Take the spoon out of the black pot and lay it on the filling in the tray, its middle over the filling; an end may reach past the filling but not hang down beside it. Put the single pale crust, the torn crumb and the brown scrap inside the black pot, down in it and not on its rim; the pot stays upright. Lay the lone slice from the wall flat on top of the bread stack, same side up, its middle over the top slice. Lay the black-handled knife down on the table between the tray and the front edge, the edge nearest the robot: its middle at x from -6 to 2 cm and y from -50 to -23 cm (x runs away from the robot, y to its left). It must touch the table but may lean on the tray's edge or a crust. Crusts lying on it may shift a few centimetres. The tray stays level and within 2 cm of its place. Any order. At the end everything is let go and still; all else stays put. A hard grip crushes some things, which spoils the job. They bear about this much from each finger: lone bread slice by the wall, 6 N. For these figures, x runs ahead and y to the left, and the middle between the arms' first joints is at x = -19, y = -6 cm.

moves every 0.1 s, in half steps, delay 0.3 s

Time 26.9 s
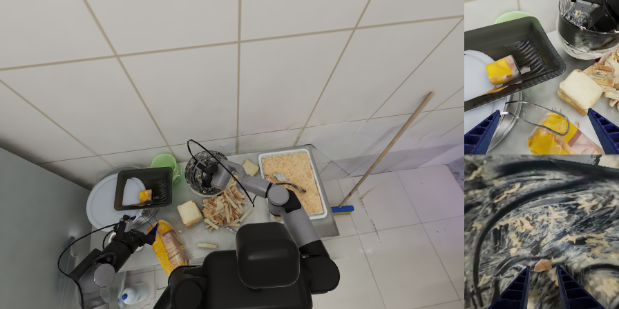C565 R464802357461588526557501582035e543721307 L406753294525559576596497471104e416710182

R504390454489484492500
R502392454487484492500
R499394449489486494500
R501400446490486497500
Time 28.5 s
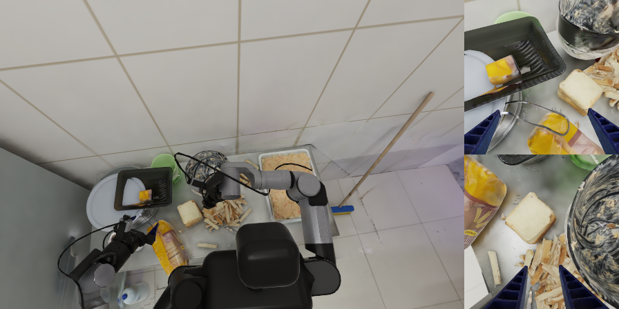C565 R466760315452587500528515595038e561703313 L406753294525559576596497471104e416710182

R502532456499492504500e508510501
R503540450499492504500
R506550438497488504500
R504534456500492502500
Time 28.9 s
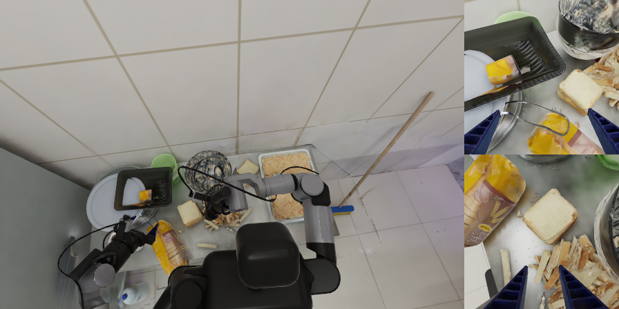C565 R465766305446584498521516596038e565707313 L406753294525559576596497471104e416710182

R503538460498492500500
R502548454498490500500
R507560447498490498500
R505542462498492500500
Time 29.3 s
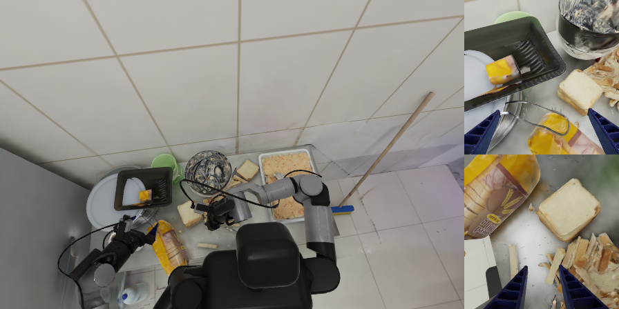C565 R466775294444583494514517598038e565712313 L406753294525559576596497471104e416710182

R505542464498492498500
R506550458498490498500
R507556448496488497500
R507542465498492498500
